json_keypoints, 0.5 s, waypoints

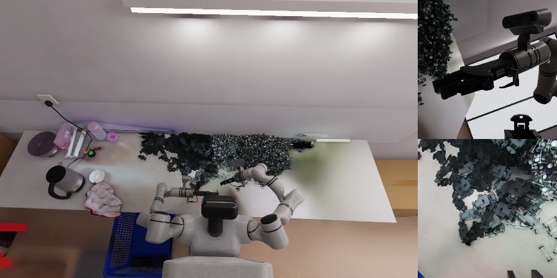R 304 -52 111, 1 55 -83, 37 -78 -51, 28. L 211 -4 189, -2 -100 0, -34 1 94, 28. Camera -90 11 1431, 48 3 -88, 4 -100 -1
{"right": {"points": [302.8, -118.3, 211.0, 295.2, -33.8, 123.0, 312.9, -70.8, 98.8]}, "left": {"points": [213.2, 116.0, 189.2, 202.8, -3.8, 212.0, 219.0, -4.1, 166.5]}}

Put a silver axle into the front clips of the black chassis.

{"right": {"points": [277.1, -162.9, 213.5, 272.0, -41.0, 207.6, 287.4, -51.1, 165.4]}, "left": {"points": [213.3, 115.9, 189.1, 207.6, -4.0, 198.7, 214.3, -4.1, 179.8]}}
